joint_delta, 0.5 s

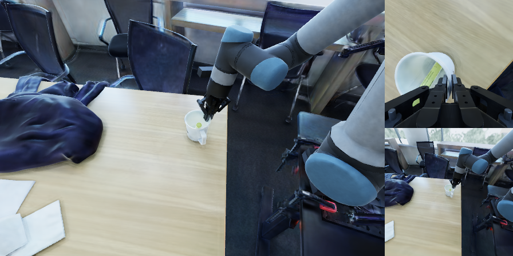R joints -227 -81 139 -150 -77 10, 401 -152 86, 19 12 -97, -82 -53 -23, 6. Camera 393 330 576, 9 -64 -76, -99 -15 1

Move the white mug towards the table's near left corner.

R512451493555499513494
